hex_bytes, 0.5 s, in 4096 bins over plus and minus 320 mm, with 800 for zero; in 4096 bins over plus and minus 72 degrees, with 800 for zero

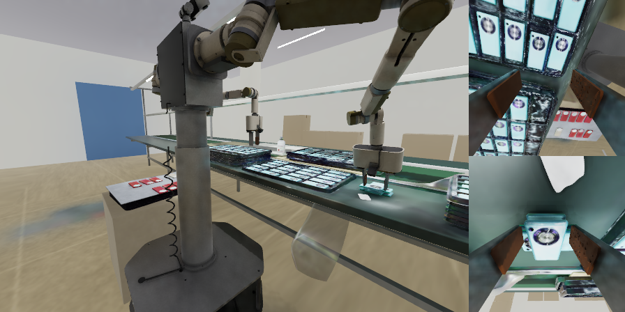R 577 248 706, 26 94 22, -63 0 78, 62. L 125 122 1130, 0 100 -1, -59 0 -81, 67. Camera 283, 0 18 98, 100 0 0

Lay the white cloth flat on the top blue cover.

7CE80777B80080080038E800800800800800800392
